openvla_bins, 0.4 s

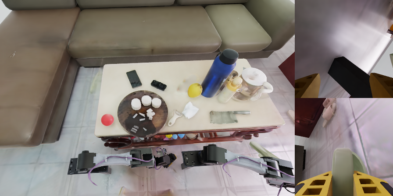R 908 473 948, 76 -17 63, -11 92 37, 16. L 206 502 1126, 77 19 60, 49 -78 -39, 55. Camera 1290, 0 -53 -85

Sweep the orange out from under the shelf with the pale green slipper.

127 128 129 128 128 128 0 127 128 128 128 128 128 152
